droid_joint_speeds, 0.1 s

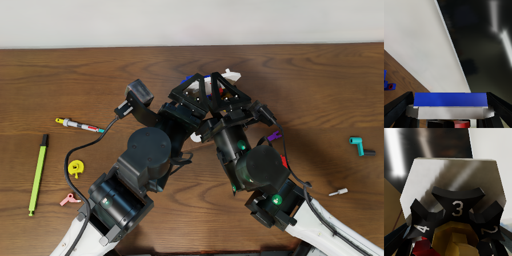R joints 50 71 60 20 29 104, 329 2 443, 93 33 14, 2 33 -94, 72. L joints -43 66 74 -15 -20 -74, 321 35 455, 92 -38 -10, -3 -34 94, 68. Camera 50 42 932, 38 -1 -93, -3 -100 0

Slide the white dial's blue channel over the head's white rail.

[0.00, 0.00, 0.00, 0.00, 0.00, 0.00, 0.58, 0.00, 0.00, 0.00, 0.00, 0.00, 0.00, 0.69]
